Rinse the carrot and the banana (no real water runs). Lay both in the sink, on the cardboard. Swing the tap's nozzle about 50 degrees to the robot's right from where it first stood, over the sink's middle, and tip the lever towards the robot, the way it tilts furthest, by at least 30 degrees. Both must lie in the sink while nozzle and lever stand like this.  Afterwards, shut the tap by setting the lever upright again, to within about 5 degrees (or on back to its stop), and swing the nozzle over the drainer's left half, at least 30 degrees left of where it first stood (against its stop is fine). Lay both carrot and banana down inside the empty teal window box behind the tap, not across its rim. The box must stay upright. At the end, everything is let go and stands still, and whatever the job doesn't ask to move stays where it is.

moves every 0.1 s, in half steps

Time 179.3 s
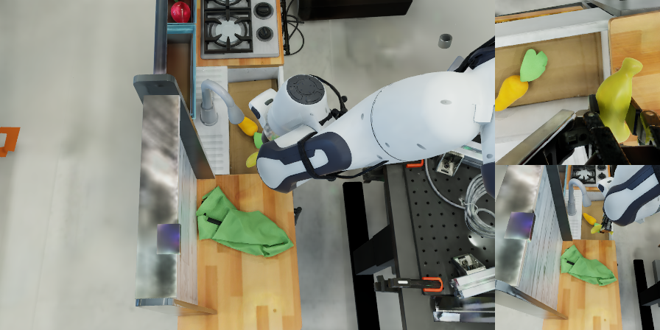C571 R512773350483599499488497401026e583624308

R520500588499514502490
R507520587499514502490
R482540570498508503490
R460556555499506504490
R452568542501504506490
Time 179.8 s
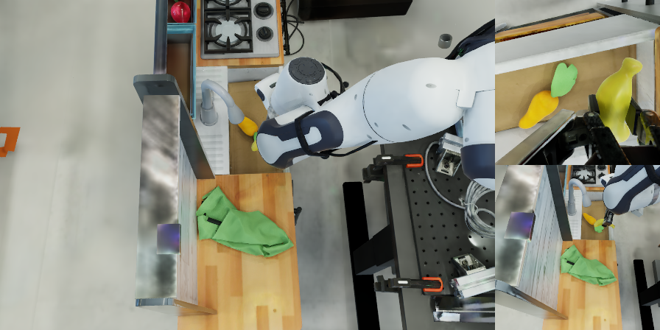C571 R515779361485599499482496402026e582629314

R450576534501502506490
R458578527501502506490
R464578521501502506490
R468550519500502507490
R469542517500502507490
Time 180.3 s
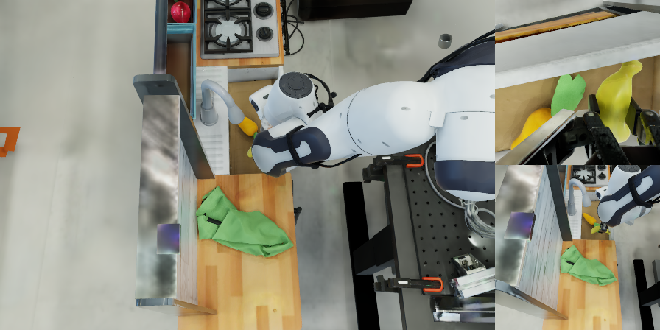C571 R513797363486599499483497402026e580648316

R467534516499504509490
R467530516499504509490
R470518516500504507490
R471514514500504507490
R471508514500504507490
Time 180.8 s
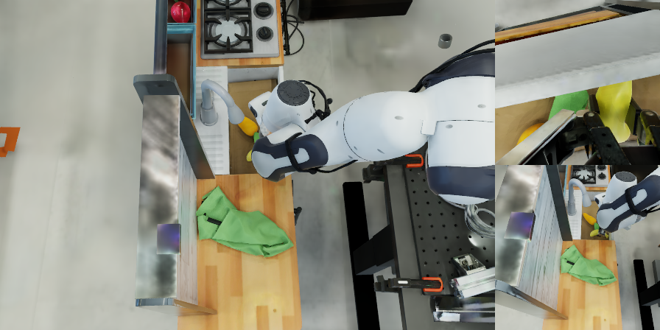C571 R512805364486599499482497402026e581656317

R473504515500502507490
R474502516500502507490
R475500515500502507490
R475500515500502507490
R475500515500502507490
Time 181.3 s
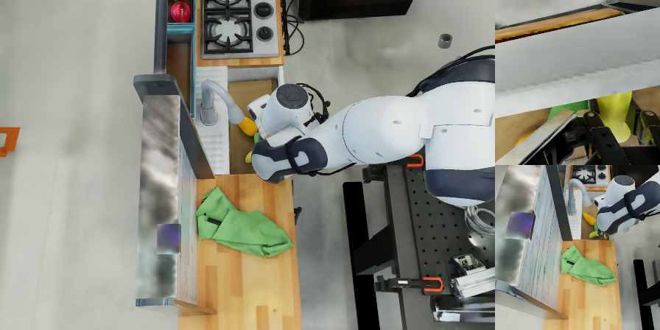C571 R511808364485599499483497402026e582660318

R478500514501504506490
R482500512499504504490
R485500512
R488498511
R488498511
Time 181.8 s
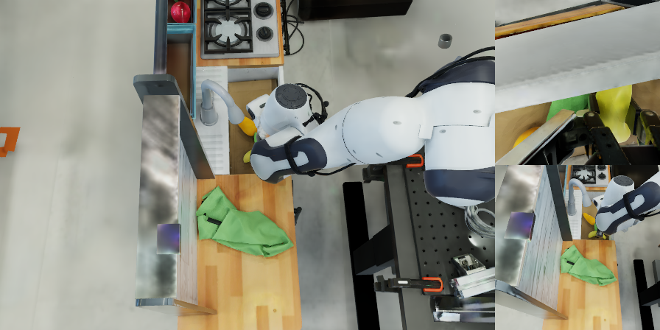C571 R510809364484599499482496402026e582661318

R489498512
R490498510
R490498510
R490498510
R490498510
R490498510
R490498510
R490498510
R490498510
R490498510501500503521
R490498510501500503521
R490498510501500503521
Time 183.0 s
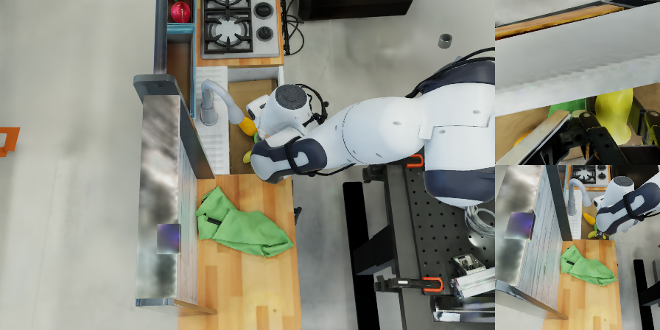C571 R510809364484599499482496402036e582662318

R488494511501500503514
R489490517502502504506
R492488516
R492488512
R494490505
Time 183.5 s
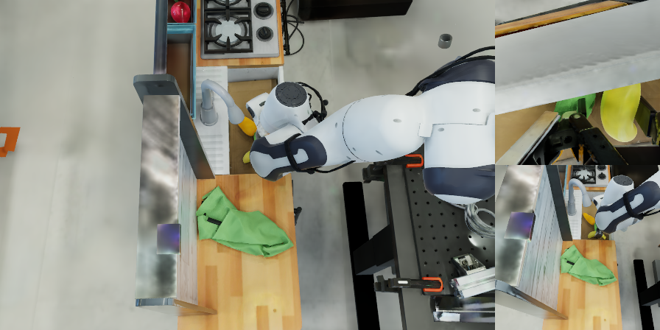C571 R509809366483599499481496402047e582663319

R496492499
R499494497
R501494496
R501496496
R503458495
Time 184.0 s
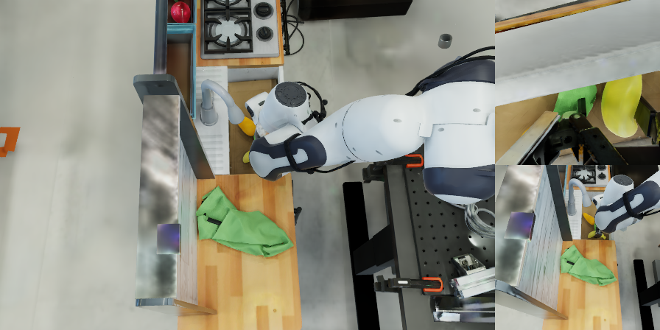C571 R508809366482598500481497402047e582661319

R508422496
R513380495
R522350493
R527334482498500499460
R534328472500500500460
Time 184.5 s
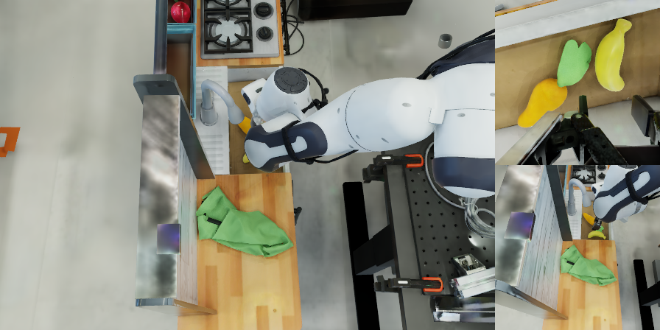C571 R505790367480598502480498402040e581646316

R536332457502502501460
R539336447505504503465
R537340443507504504474
R535342441507506504482
R509372458505508503491
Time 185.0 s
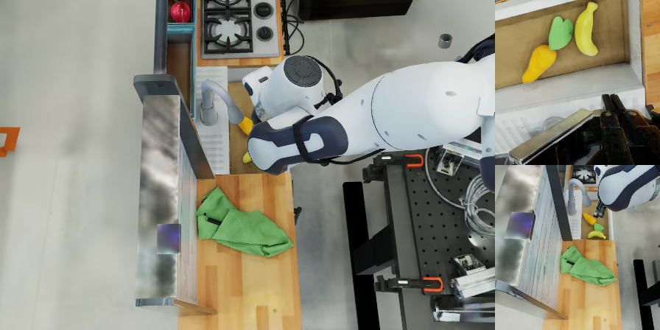C571 R504765360476597506480501402001e583623308

R484400474504512505500
R465430491501512506500
R449458504501512506500
R435474514501512503500
R444486515499510502500
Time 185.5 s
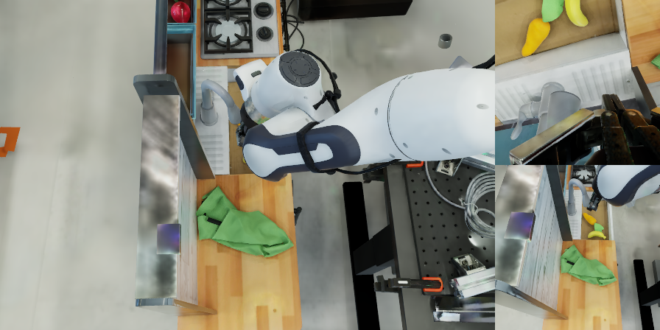C571 R495749357471595510474503403000e586615302

R452498513500506500500
R462506510500506500500
R472510510
R478508507
R484508506
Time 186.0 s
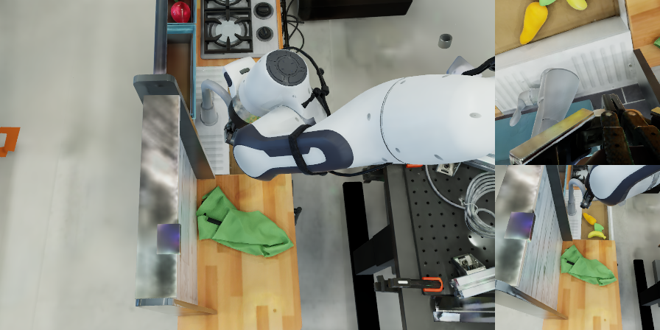C571 R489748358470595512472503404000e585619301

R488506507
R491508535494508501500
R491508564489516505500
R492508562489516505500
R498510559483520510500
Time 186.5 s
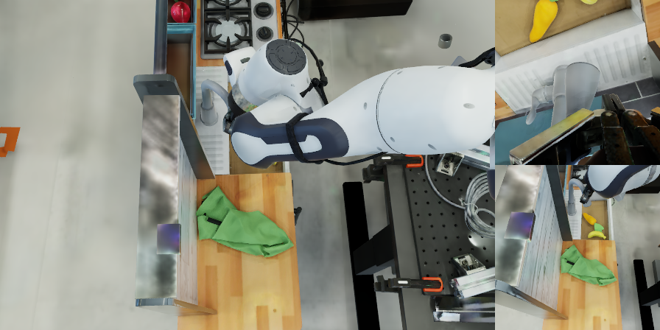C571 R489748365469594513466501406000e584620305

R504510544479524513500
R509510533475526515500e503498548
R513504531474524516500
R515500532473524518500
R515494532473524518500
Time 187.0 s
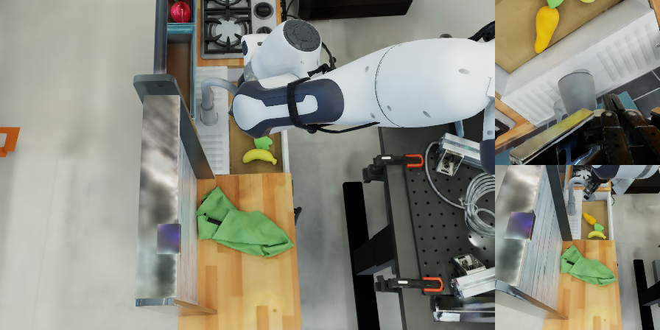C571 R493751373464593507450487414000e585620313

R514490533473524518500
R512486532473524518500
R508486527474520516500
R506488523474518516500
R501488513479512513500
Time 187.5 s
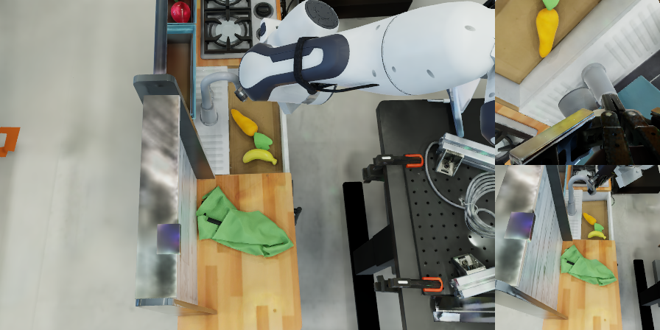C571 R496751381458591502439473425000e587619321

R496488507483506510500
R491488499487502508500
R490488493490500508500
R490490493492500509500
R491490492493500507500
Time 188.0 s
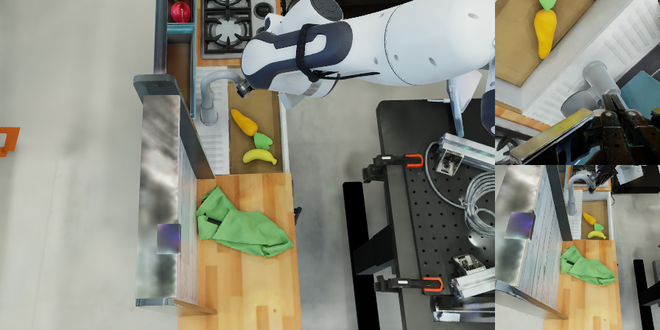C571 R496751382456590500437469428000e587618324

R492490494493500507500
R492490494493498507500
R521484490489504509500
R552480487483512510500
R568482486484514509500
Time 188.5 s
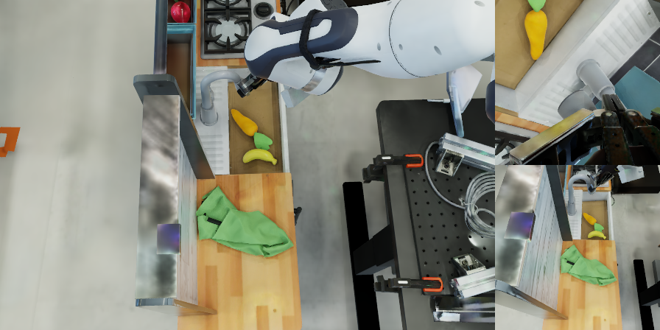C571 R498749381451587497437462433000e589616326

R590478481481516507500
R601476476478518507500
R600476474478518507500
R580482506473520508500
R556486538467524509500e527478535
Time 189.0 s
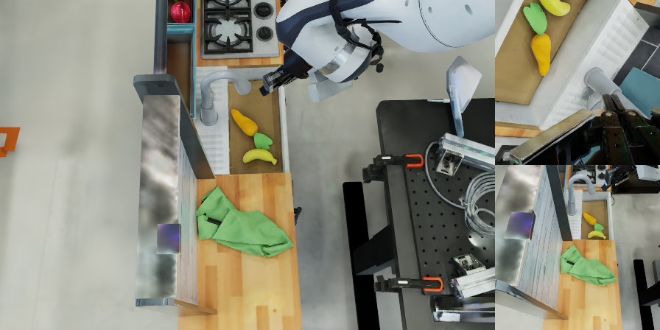C571 R510746381445583491432449446000e595608332

R535492541474518506500e515494527
R523502559473522504500
R510510567472524503500
R500512560473522501500
R492522569473522501532
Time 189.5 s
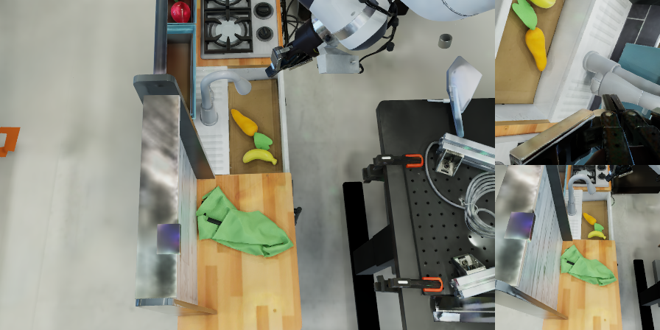C571 R512743392437576485432436464001e599608339

R490530568472520498532
R488536564473518496529
R491538552478512493521
R484538538481510492513
R480538525485508490505
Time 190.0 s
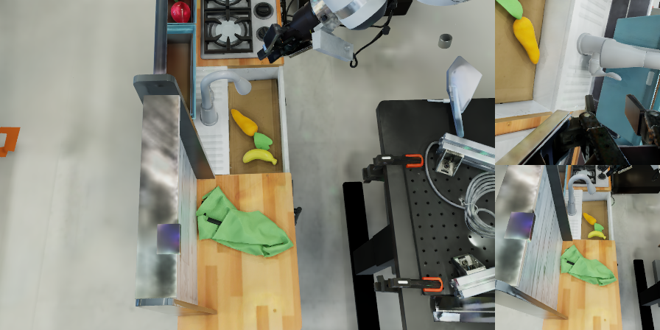C571 R510744402432571481432430479032e599614346

R479536517488508489500
R482536512490506490500
R486534510490506490500
R488534511490506490500
R489534512490506490500
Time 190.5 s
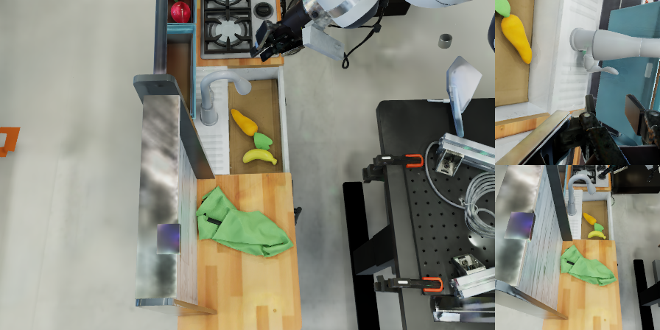C571 R505745404431570481432429484032e598618347

R492534512490504490500
R497532508492502490500
R503532507493502488500
R505530503495502489500
R507528500495500489500
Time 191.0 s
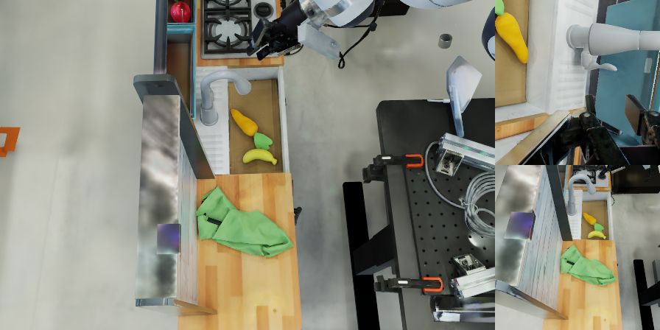C571 R503745405431569480432428487032e597621348

R509528501495500489500
R509528501495500489500
R509524501497502491500
R504518501497502493500
R503510499
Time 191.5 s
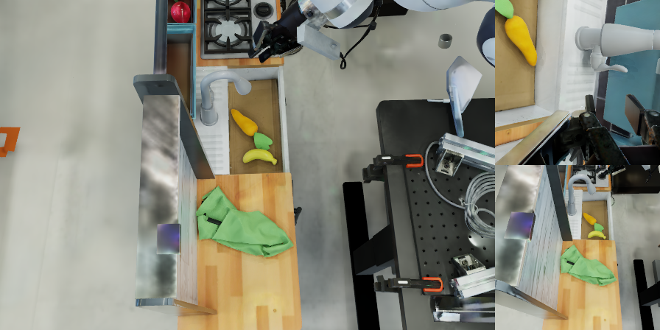C571 R505749405433572479429430488032e597623348

hold
hold
R499496497
hold
hold
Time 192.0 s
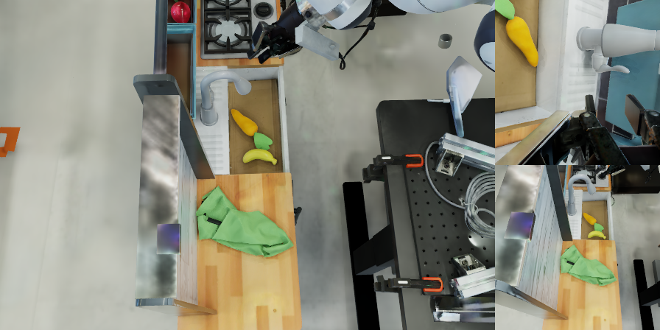C571 R504749405434572479428431488032e596624347

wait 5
R495502504e497506498
R478512511497506501500e486528493
R451524522494512501500e471562483
R417540523493516503500e456602472
R382552510492514504500e448636460
R358560481494508505500e447658450
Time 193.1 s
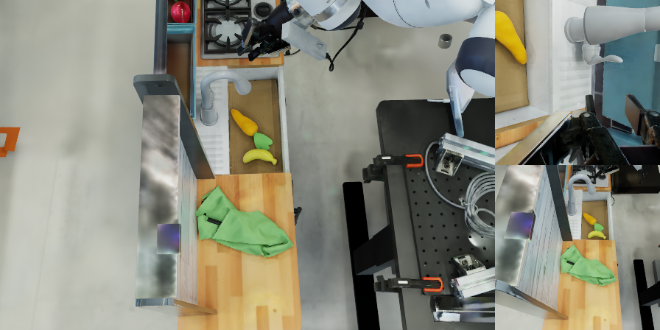C571 R496751407432571481428430497032e592632344

R351562452494502505500e457662446
R362556433494496505500e469650453
R393546437495494504500e484620467
R433534464498496503500e495586487
R465522491
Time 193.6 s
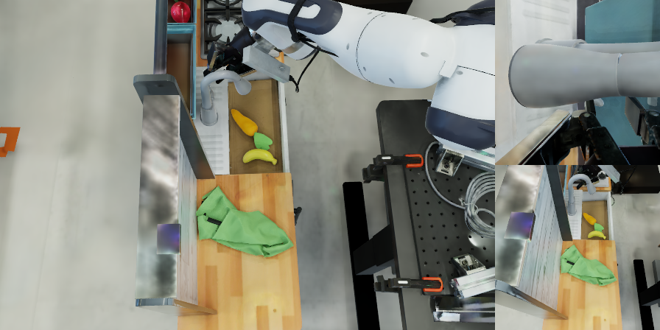C571 R477758396432570478429430497032e585649335

R483510510
R492504516498502506500
R491502513498502506500
R490504510497502505500
R491506506
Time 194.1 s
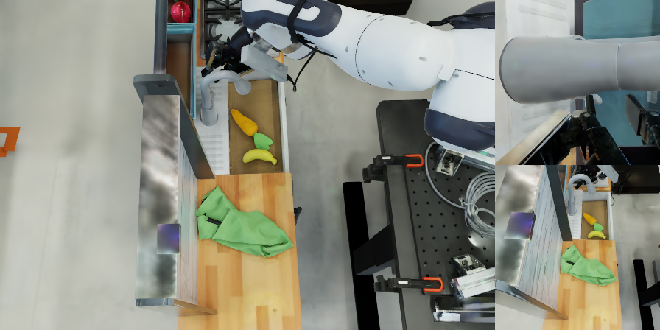C571 R475758397431569477429429498032e586652335

R495506504
R497504501
hold
hold
hold
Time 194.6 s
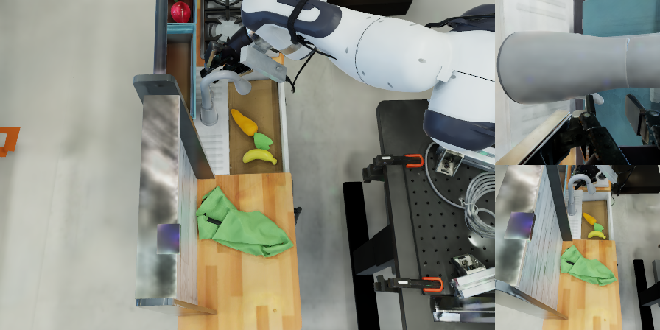C571 R475759397431568477430429498032e586654336

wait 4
R501510498
R501522498
R501530498
R498534499
R496528502
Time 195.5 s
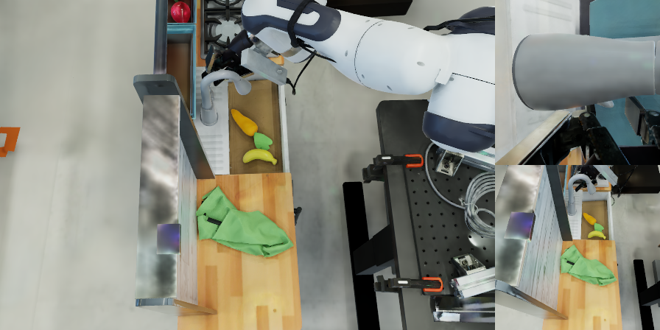C571 R475762397431569477429429498032e587656336

R494522505
R493514507
R493508507
R505510506
R519514508
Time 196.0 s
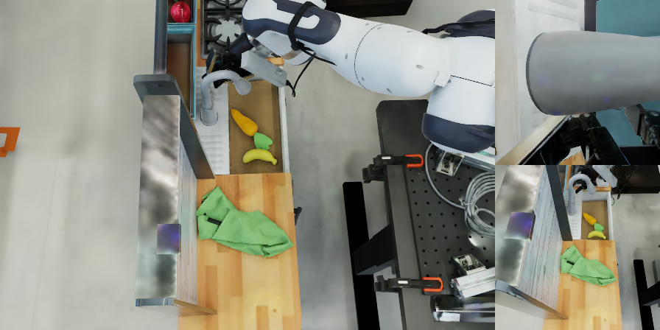C571 R476765397431569476429429498032e587659337

R519514508e504488512
R525518505e504482512
R529518503
R530518501
R527512499507498500500
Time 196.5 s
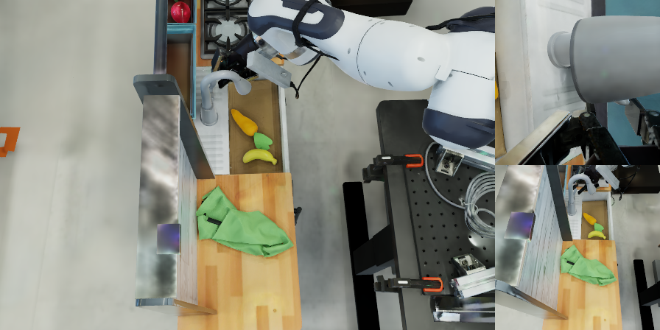C571 R479768398430568476430428501032e588659339

R525510495506498499500
R522510493506498499500
R522510493506498499500
R523512494506498502500
R523510494506498502500
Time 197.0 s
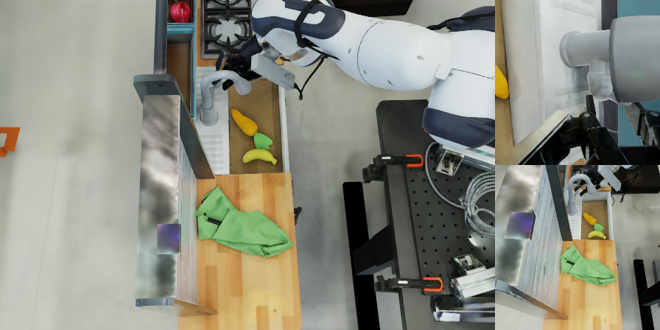C571 R481770398431568476430429500032e588659339

R518506495
R512500496
R508496496
R508494496
R508494496
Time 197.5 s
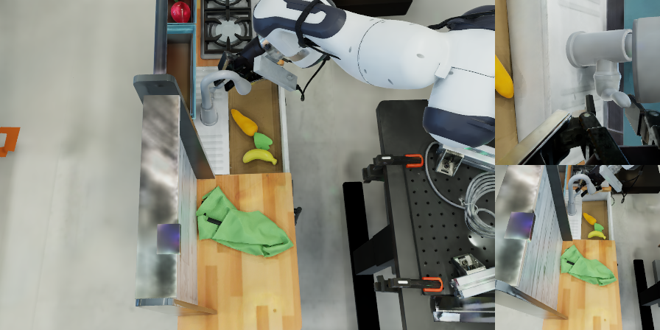C571 R482771398431568476430429500032e588659339

R508494496
R507496497
R507498500
R506500502
R503502502
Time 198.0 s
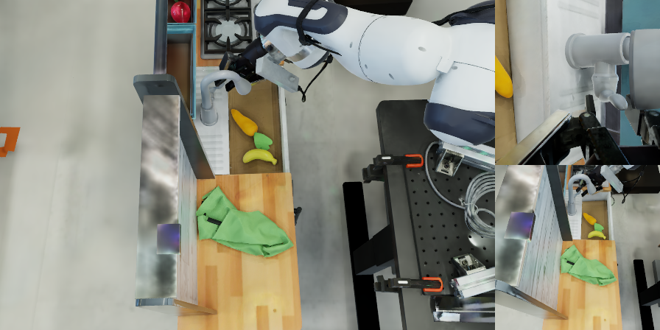C571 R483770397430568478431428498032e588656339

R502504501
hold
hold
R493488500499500497492
R486474500499500497492
R473466501498500499494
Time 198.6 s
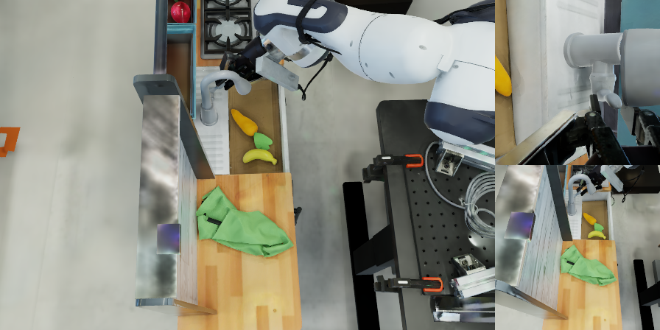C571 R482768398430568477431428497024e588655339

R464466500
R458474498
R455482496
R459490496
R466498496
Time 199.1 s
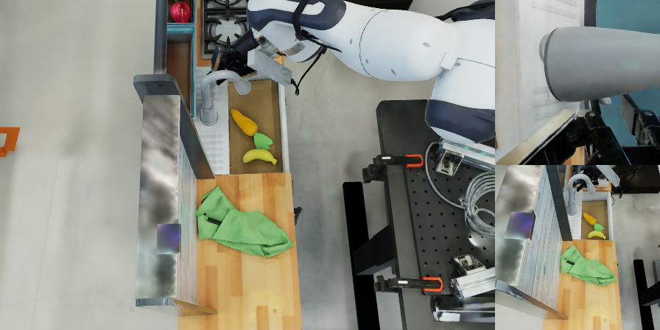C571 R477762398430567477431427497024e588654339

R475506498
R479512498
R484514499
R485514497
R487514498
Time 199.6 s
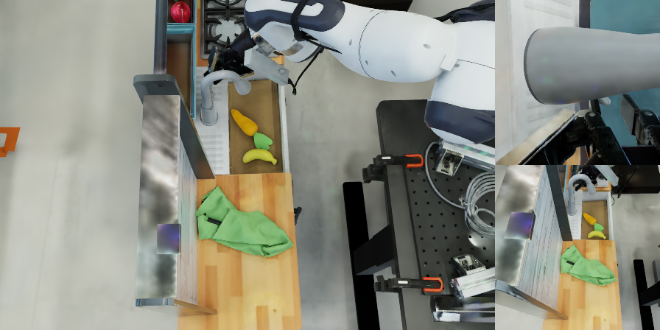C571 R476762397430567477431427498024e588655339

R487514498
R487512498
R487504498e505516506
R488470497e499476502
R491434499
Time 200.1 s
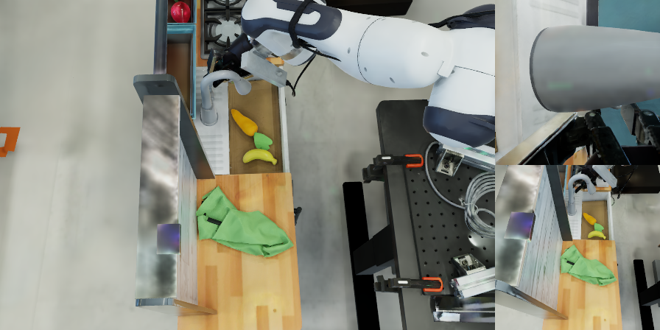C571 R475764397432569477429430497024e588657339

R522426503502502501476
R554430503502502497476
R587440496503502492478
R608450486505500489487
R602458478505498489500
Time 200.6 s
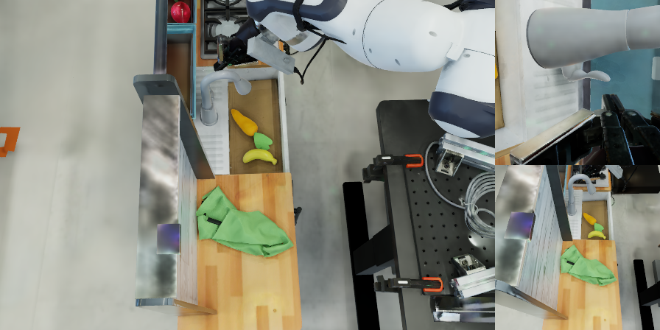C571 R482756403433572481427432498000e587646338

R602460470505496489500
R605460467505496489500
R593462466504496491500
R583464467503496495500
R562472441512490493500
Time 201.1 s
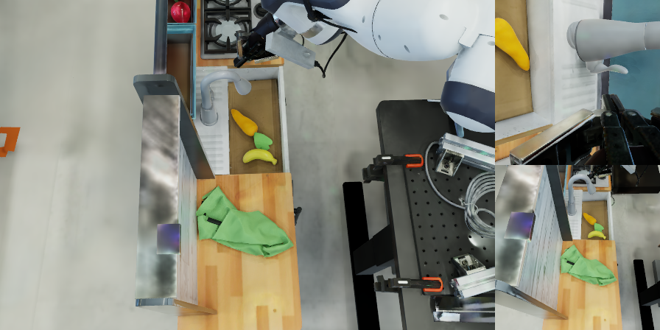C571 R494753403438577484422437496000e586634334

R545478417520482489500
R533484394527476485500
R526486380532474481500
R526486380532470481500
R530488388532468481500
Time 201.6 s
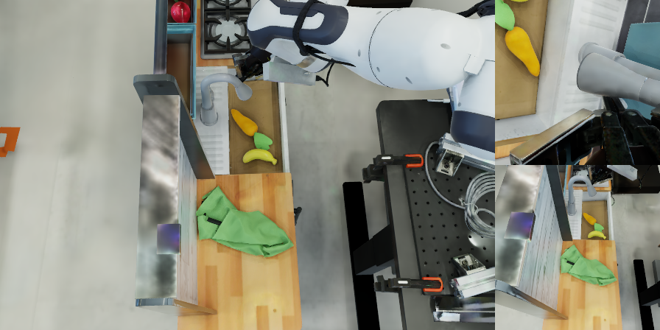C571 R494753390448585492418448476000e584628321

R530488395530466481500
R529488404528466480500
R521488408526464479500
R515488411525464478500
R506488417523466477500
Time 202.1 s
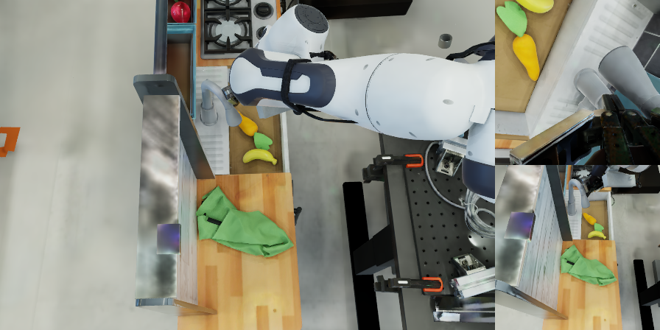C571 R491752375459591500421465450000e582627307

R500492425523468477500
R500498440519470479500
R500504454516474480500
R503508471511480483500
R507510483506486487500
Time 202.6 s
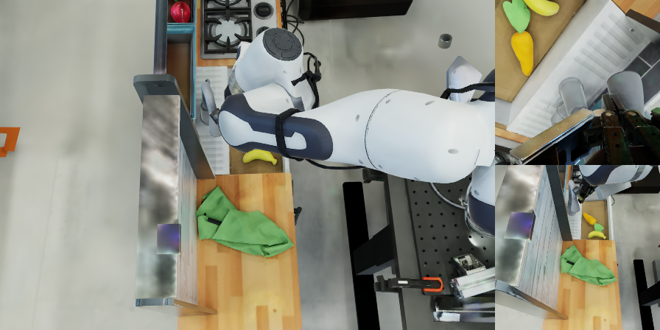C571 R486750365469595507427481434000e582628298

R512510489502490489500
R517510492498494492500
R518508491496496492500
R520506489495496494500
R521506487493496496500
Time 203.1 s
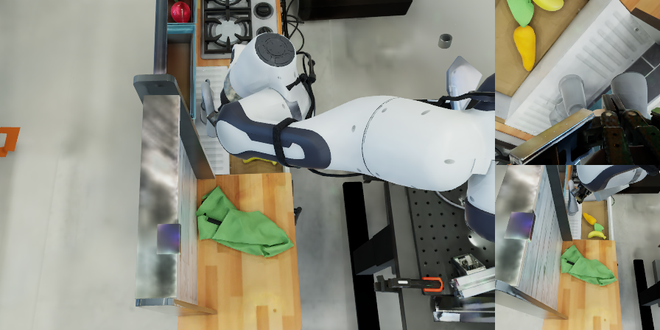C571 R485750366470595510429485432000e582630297

R522506486493496496500
R549508488496484488500
R576512491500474483500
R602514496503460478500
R616516497504454476500
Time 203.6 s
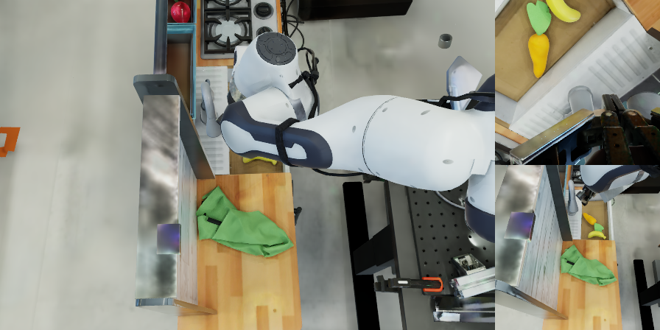C571 R491753366476597508434490426000e582630296

R603528490501448477540
R587542486499446477540
R563558485496444481540
R545572487495444482540
R529562489495458489537
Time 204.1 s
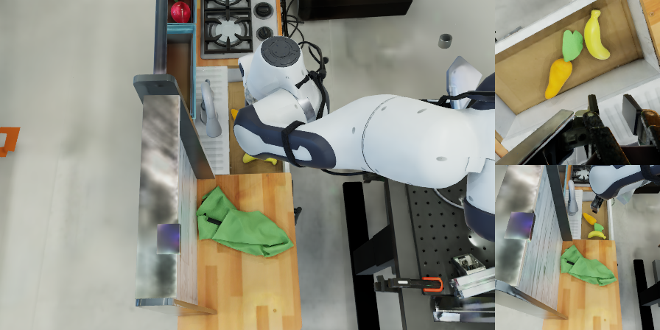C571 R504762366488599506458500409027e582631297

R516562494494462491529
R508556496495464494521
R503552495493466493513
R503546495493470496505
R501540496493474496500
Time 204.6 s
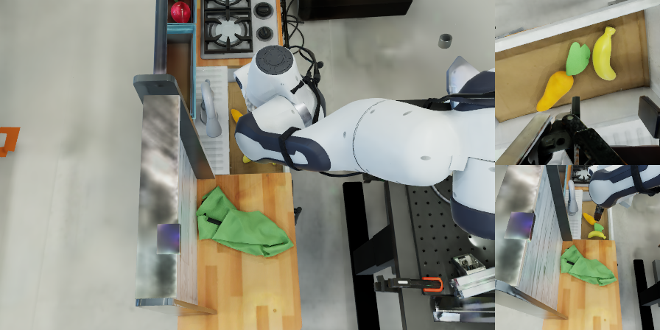C571 R507772367494600504478503403056e580638300

R499534494492476497500
R498528492492480497500
R498526492493482500500
R498524492493482500500
R500524493493482500500
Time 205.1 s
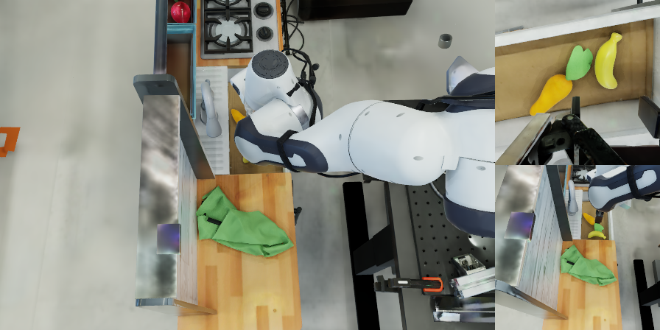C571 R508777367496600503487503401056e580642302

R500520493493484500500
R498514492493488500500
R498508492492492502500
R497504491492494502500
R498502492492494502500
